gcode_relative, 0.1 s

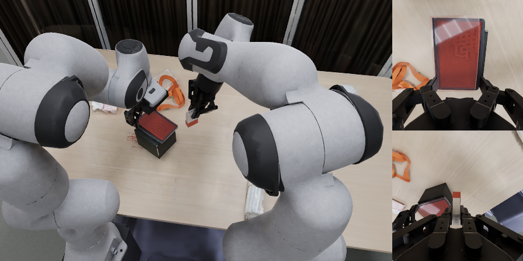R 396 23 209, -28 31 -91, -74 -67 0, 14. L 407 196 116, 0 0 -100, -89 45 0, 76. Camera -225 -111 1106, 52 11 -85, 19 -98 -1

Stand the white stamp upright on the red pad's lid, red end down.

T1 G91 G1 X0.0 Y0.0 Z0.0 A0.0 B0.0 C0.0 S0.0
T2 G91 G1 X0.2 Y0.5 Z-1.2 A0.0 B0.0 C0.0 S36.4
